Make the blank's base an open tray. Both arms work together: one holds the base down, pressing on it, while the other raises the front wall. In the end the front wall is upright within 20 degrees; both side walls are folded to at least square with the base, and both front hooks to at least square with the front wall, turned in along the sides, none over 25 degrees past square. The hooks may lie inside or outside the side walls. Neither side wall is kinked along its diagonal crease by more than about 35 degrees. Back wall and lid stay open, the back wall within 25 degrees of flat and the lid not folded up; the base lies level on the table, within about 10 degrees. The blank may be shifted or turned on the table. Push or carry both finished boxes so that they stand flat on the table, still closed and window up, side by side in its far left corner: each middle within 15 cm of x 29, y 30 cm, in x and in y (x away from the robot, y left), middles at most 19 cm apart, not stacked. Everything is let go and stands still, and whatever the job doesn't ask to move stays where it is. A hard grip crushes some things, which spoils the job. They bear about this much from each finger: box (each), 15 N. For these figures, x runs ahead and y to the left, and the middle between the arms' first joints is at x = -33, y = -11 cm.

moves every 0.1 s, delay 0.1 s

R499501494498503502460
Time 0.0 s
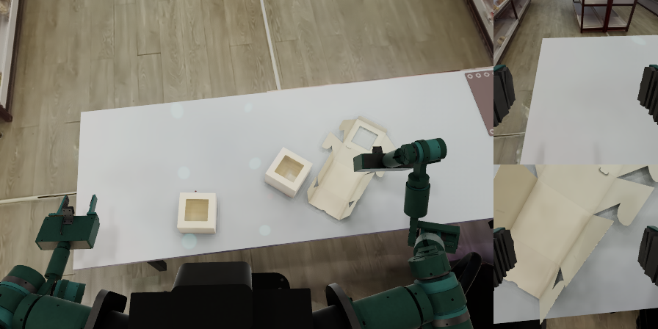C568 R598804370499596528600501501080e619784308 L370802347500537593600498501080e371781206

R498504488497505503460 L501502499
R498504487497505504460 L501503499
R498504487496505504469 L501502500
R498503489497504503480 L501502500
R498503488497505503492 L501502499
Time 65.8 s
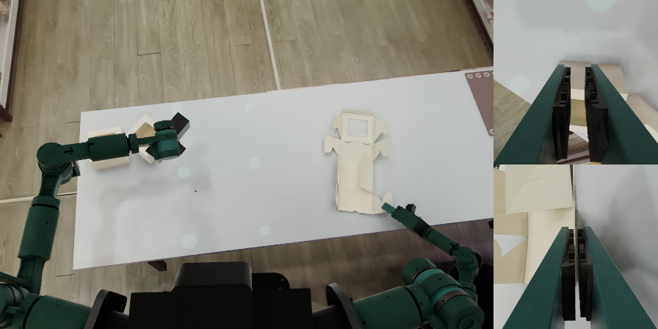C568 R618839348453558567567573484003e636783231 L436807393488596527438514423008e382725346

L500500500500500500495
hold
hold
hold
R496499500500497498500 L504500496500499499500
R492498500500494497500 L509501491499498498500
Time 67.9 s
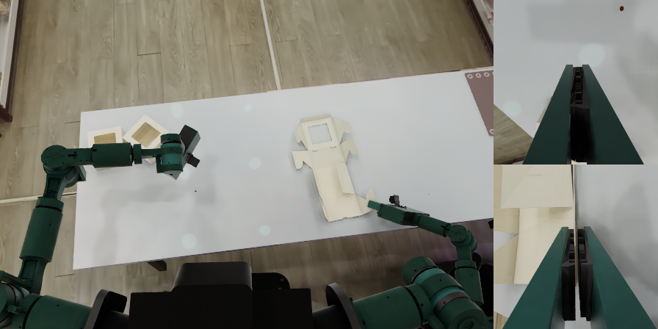C568 R605837350442565550578561511003e646781243 L450808379499597522451519415000e384728345

R489499503501493497500 L510501490499497497500
R489499502501493497500 L510501490499497497500
R492499502501495497500 L507501493
R492499502501495497500 L506501493500499498500
R489499502501493497500 L509500491499498497500
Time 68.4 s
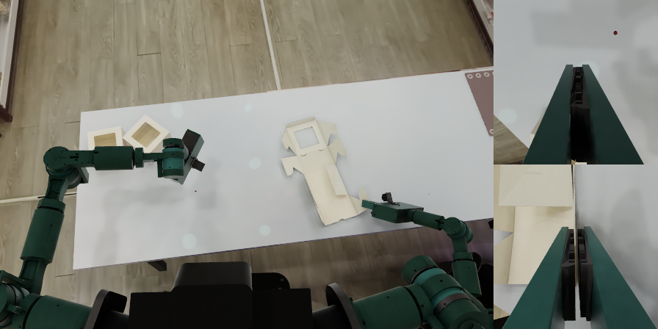C568 R600837350441567544580556521003e648781248 L454808375503598521456520412000e385729345

R489499502501493497500 L510501490499498497500
R489499503501493497500 L510501490499497497500
R492499502501495498500 L506501493
R491499502501495498500 L506500493500499498500
R488500503501493497500 L509500491499498498500
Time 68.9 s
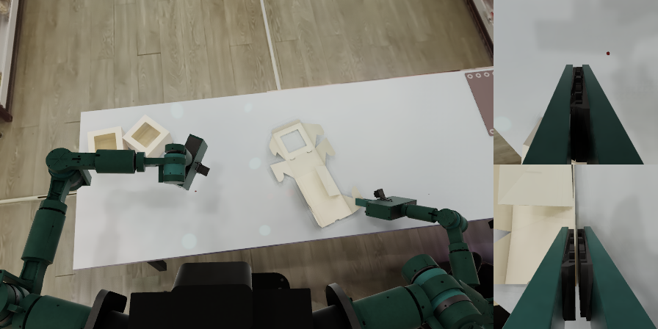C568 R595836352439569539579553531003e649781253 L459809371506598520460521411000e386730345

R488499503502492497500 L510501490499498497500
R488498503502493497500 L510501490499497497500
R491499502501495498500 L506501493
R491500503501495498500 L506500493500499498500
R488500503502494498500 L509500491500498497500
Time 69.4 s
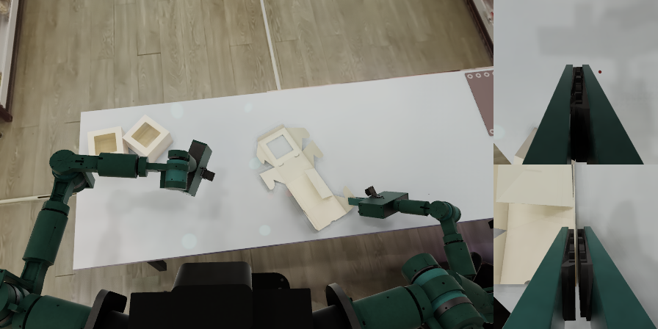C568 R588836352438571533577548542003e650780260 L463809366510598519464521409000e387732344

R487499503502493498500 L510501491499498497500
R487499503502493497500 L510501490499498497500
R491499503502495498500 L506501493
R490499502501495498500 L506501493499498498500
R487499503501493498500 L509501492499497497500
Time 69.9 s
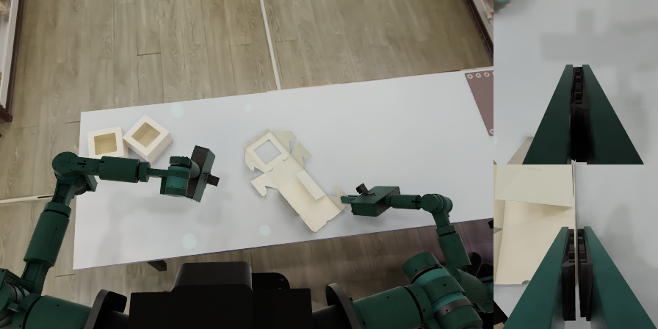C568 R582836354438573528574543552003e649781266 L468809361514597518469522408000e388734344

R487499504502493498500e493504513 L509500491499498497500
R487499503503493498500e492505511 L509500490499498498500
R489499503502495498500 L508501492500498498500
R489499503502495498500 L507501493500498498500
R487499503502494498500 L508501491499498498500
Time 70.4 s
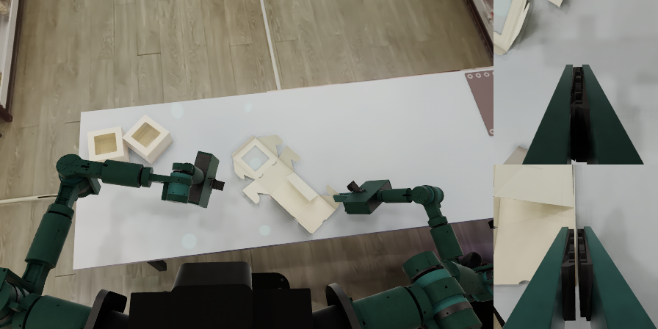C568 R575836355438575523568537563003e647782273 L473810357518597518475522406000e390736343

R486499503502493498500 L509500491499498497500
R487499503502493498500 L509500491499498497500
R488499503502495498500 L508501492499498498500
R487499503502495498500 L508501492499498498500
R486500502502494499500 L508501491500498497500
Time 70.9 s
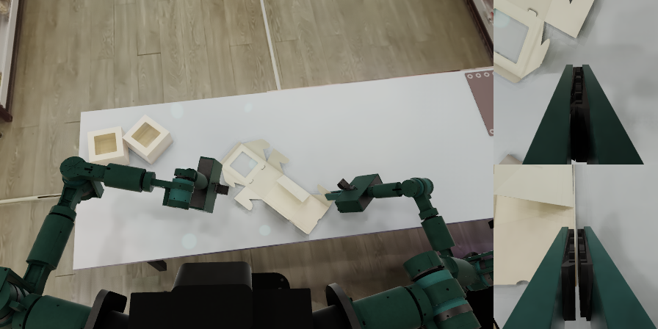C568 R568835357438577518562533571003e644782280 L477810352522596517480522404000e392738342

R486499503503493499500 L508501491500498497500
R487499503503494498500 L508501492499498498500
R487499503502494498500 L508500492499498498500
R492499502501496499500 L505500495
R492499502502497499500 L505501495500499498500
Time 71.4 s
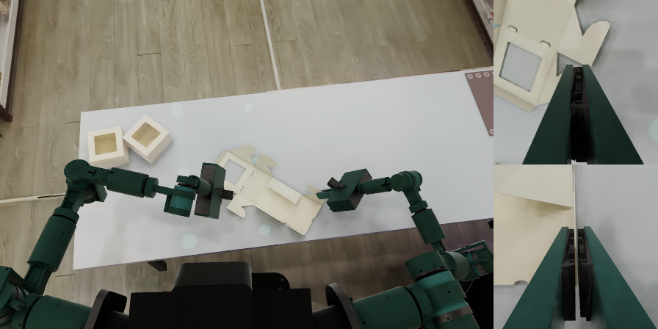C568 R561835358439578515554528579003e640783286 L481810348525595517484522404000e393740341

R488500502502495499500 L507501492499498498500
R486500502502494499500 L508500491499498498500
R486499503503494499500 L508500492499498497500
R486499502503494499500 L508501492
R490499502501496499500 L505501495500499499500
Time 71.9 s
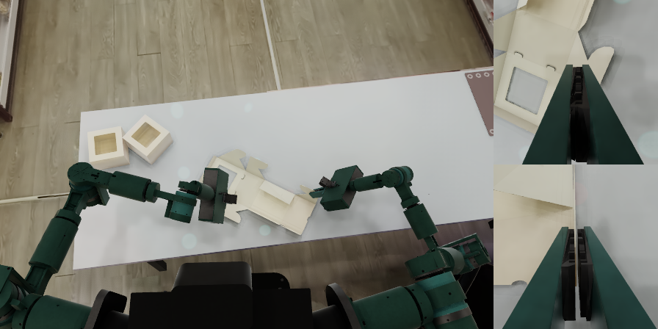C568 R555835358439578512547523585003e637784290 L485810344529594517488521403000e395742340

R491500502501496500500 L505500495500498498500
R488500503501495500500 L507500493499498498500
R486499503500495500500 L508501492499499498500
R486499503500494500500 L508501492499498497500
R486500502501494500500 L508501492499498497500
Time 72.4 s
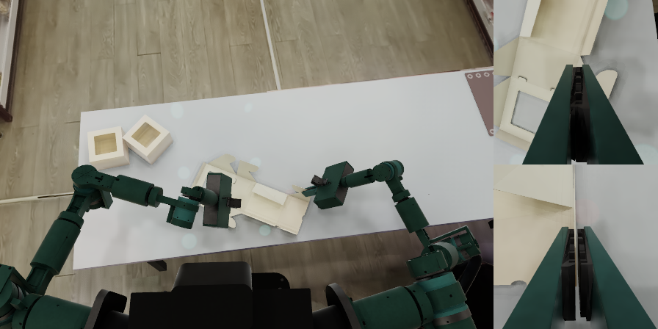C568 R549835359439579508540522589003e632784295 L488811341531594517491520402000e396744339

R490499502501496500500 L506500494
R490499502500496500500 L505500494500499499500
R487500503500495500500 L506501493500498498500
R486500503500495500500 L507501492499498498500
R486499503500495500500 L508500492499498498500
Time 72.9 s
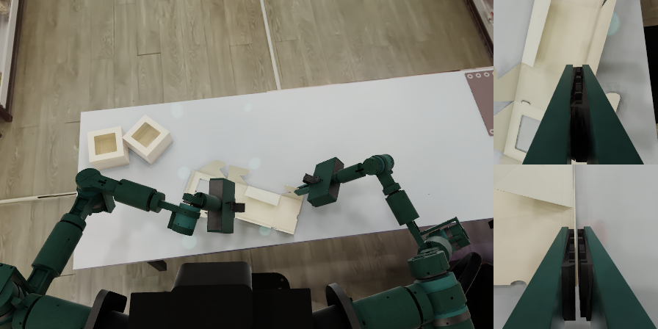C568 R542835361438579502530521593003e626784301 L492811337535592517496520402000e398747337

R486499503500495500500 L508500492500498498500
R488499502500495500500 L506501493500498498500
R488500502500495500500 L506501494499499498500
R486500502500495500500 L507501494499499498500
R486499502500495500500 L507500493499498498500
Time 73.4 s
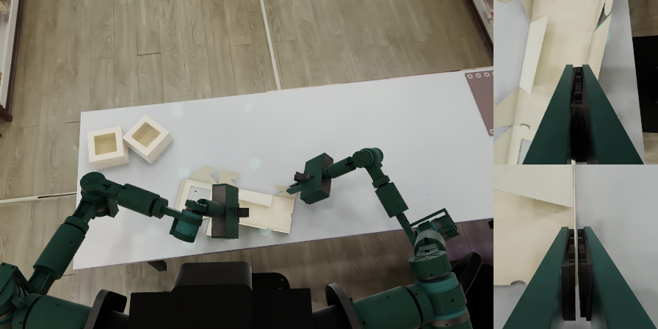C568 R536835362439579496522522595003e620783307 L496811333537591517499519402000e400749336

R486499503500495500500 L507500492500498498500
R486499503501495500500 L507501492500498498500
R486500502500495500500e483500507 L507501493499498498500
R486500502500495500500 L507500493499499498500
R486499502500496500500 L506500493499499498500
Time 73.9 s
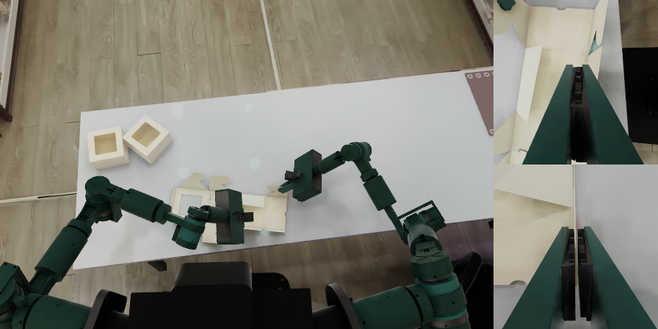C568 R528835363439579490512521597003e611782312 L500811329541590517504517402000e403752334

R486499502500496500500 L506501493500498498500
R486500502500495500500 L507501493500498498500
R487499502500495500500 L507500493499499498500
R488499502500496501500 L506500494499499498500
R490500501500497501500 L505501495
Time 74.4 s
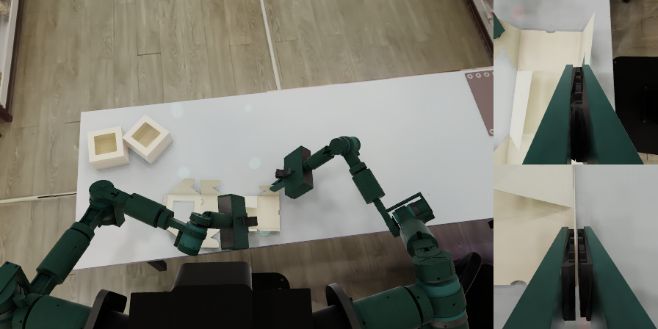C568 R521835364440579485505521598003e604780317 L503811326544588518507516402000e405754332

R491500501500497500500 L504501496500499499500
R491500501500497500500 L503500496500498499500
R492499501500497500500 L503500496
R493500501 L504501496499499499500
R494500501500498500500 L503501497
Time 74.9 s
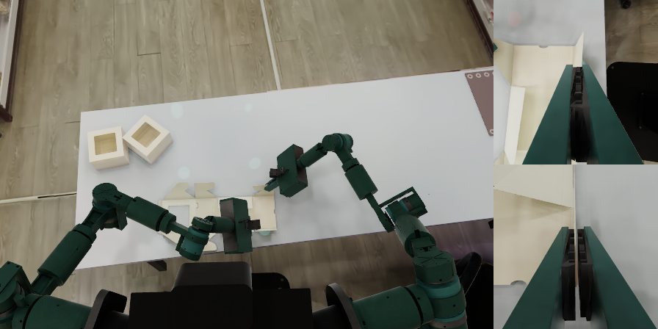C568 R516835364441579482498522598003e599778320 L506811323545587518510515402000e406755330

R494500500 L502500498500499499500
R494500500500498500500 L502500498
R496500501 L502500497
R496500501500498500500 L502500498500500499500
R496500500 L502500498
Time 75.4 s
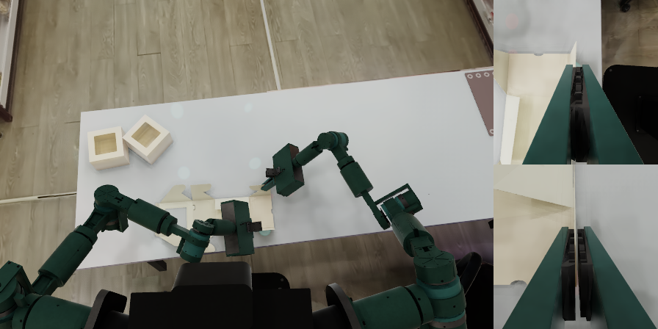C568 R513835364442579480495522598003e596777322 L507811322546587518511515402000e407756330

R496500500 L502500498
R497500500 L502500499500499499500
R498500501500499500500 L501500499
R498500500 L501501498
R497500500500499500500 L501500498
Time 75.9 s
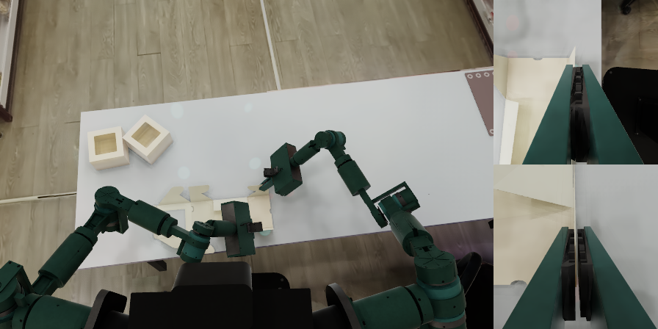C568 R512835364442579478493522597003e594776323 L508811321547586519512515402000e407757329

R498500500 L501500499e501495503
R498500501500499500500 Le501495503
R498500501 L501500500499500499500
R497500500 L501500499
R497500500500499500500 L501500498
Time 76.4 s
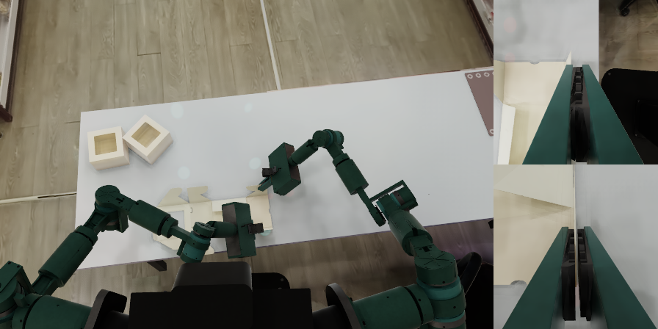C568 R510835364443579477492522597003e592775324 L509812321548586519512514402000e408756329

R498500500 L501500498
R498500500 L501500499500499500500
R498500500500499500500
hold
hold
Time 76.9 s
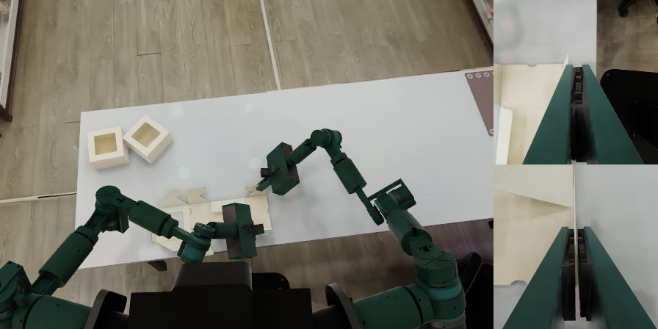C568 R509835364443579476490522597003e591774324 L509811320548586518513514402000e408756329

hold
hold
L502511500
L504521499
L504525499
L505524499
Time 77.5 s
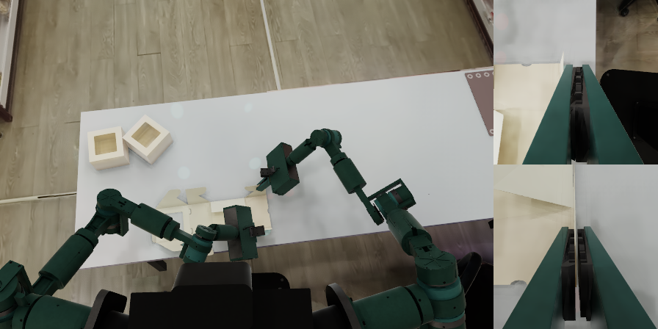C568 R509835364443579476490522597003e591774324 L510817320548586518513513402000e408759327

L505524499500501500500
L504524499
L503520506
L501516513
L499508519
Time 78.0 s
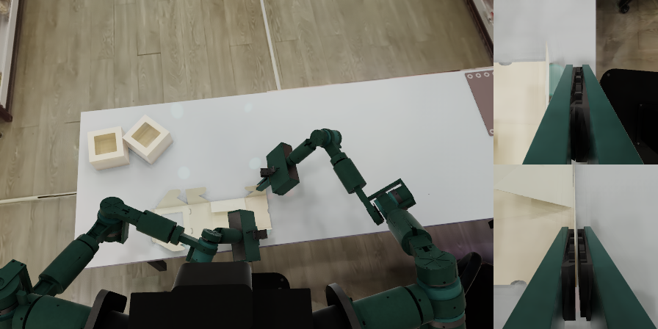C568 R509835364443579476490522597003e591774324 L513829321548586518512513402000e408763324

L498502523
L497500524
L497500524
L499500515
L500500504
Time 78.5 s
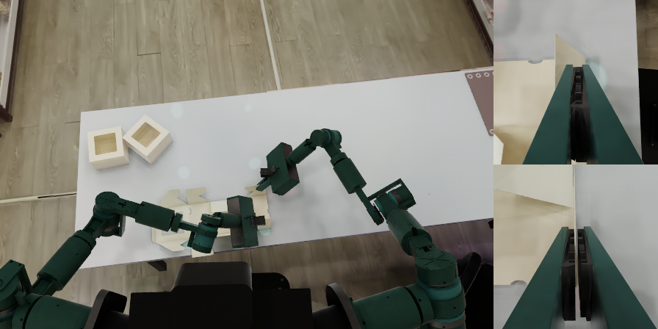C568 R509835364443579476490522597003e591774324 L511831331548586518512514402000e406761327

L499500492
L498500483
L497500480
L497500481
L496500482
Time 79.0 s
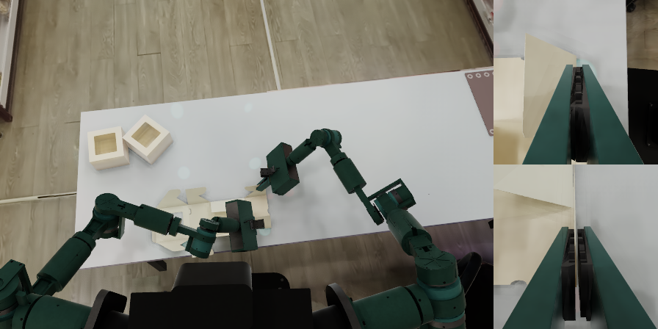C568 R509835364443579476490522597003e591774324 L510830327548586518513514402000e405763326

L494500483
L488501488
L483501493
L480501497
L481500498
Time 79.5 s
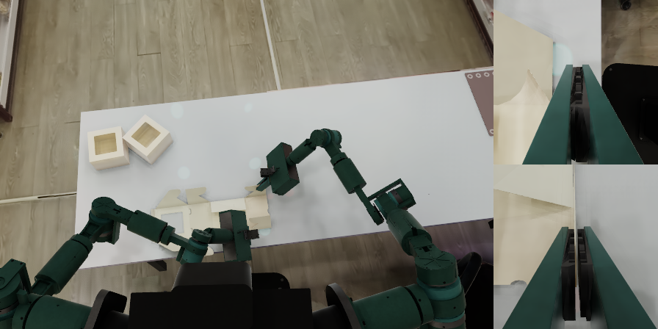C568 R509835364443579476490522597003e591774324 L506830321549586518512514402000e402766325

L481500501
L481500503
L486501510
L492501517
L496500518
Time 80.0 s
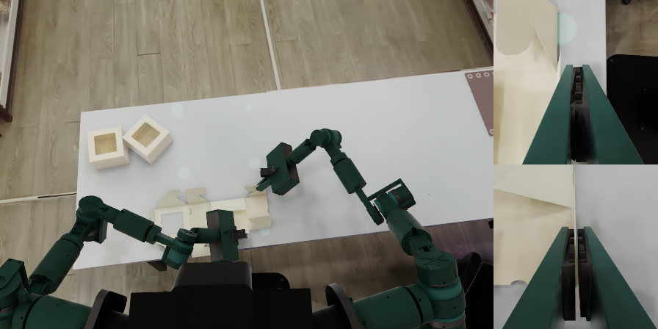C568 R509835364443579476490522597003e591774324 L496831322548586518512514402000e392767326

L498500519
L499500511
L499500503
L497488498502500500500
L496476495503500500500
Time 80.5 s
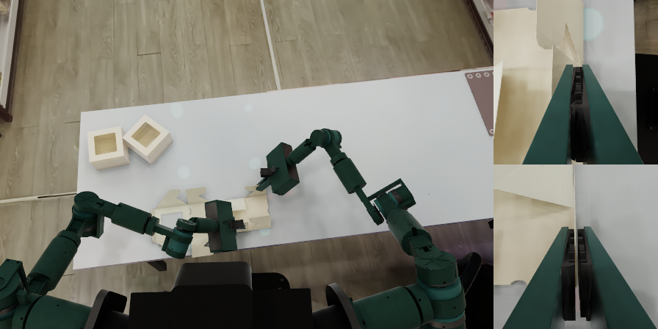C568 R509835364443579476490522597003e591774324 L494830328548586519513514402000e390764329

L497477506503500500500
L497482516503501500500
L498492516
L500500512502500500500
L500502509
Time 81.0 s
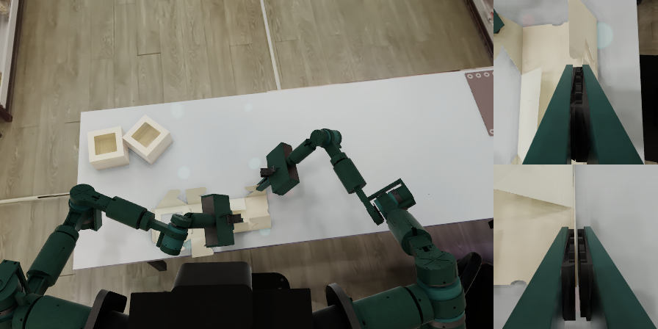C568 R509835364443579476490522597003e591774324 L493821332548585522511519402000e389760332

L500502506
L500501505
L500501505
L500501505501500500500
L500501505
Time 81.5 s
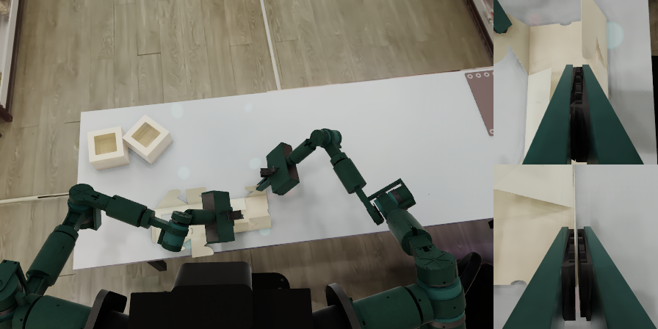C568 R509835364443579476490522597003e591774324 L493822335548584523512520403000e389760332

L500501504
L500501503
hold
hold
hold
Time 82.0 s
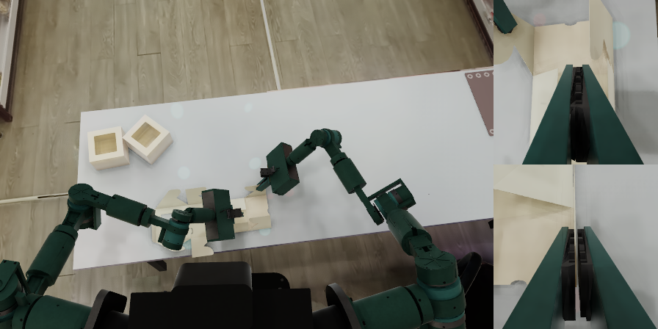C568 R509835364443579476490522597003e591774324 L493822337549584524512520403000e388760332

L500509506
L500518512501500501500
L500522509
L500524504501500500500
L500525502
L500525500
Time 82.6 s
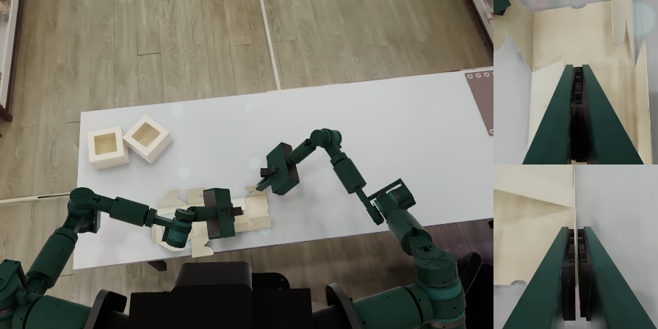C568 R509835364443579476490522597003e591774324 L493831341548584525512522403000e388762330

L500513503
L499502508
L499496509503500501500
L499492509505500501500
L499491511506500501500
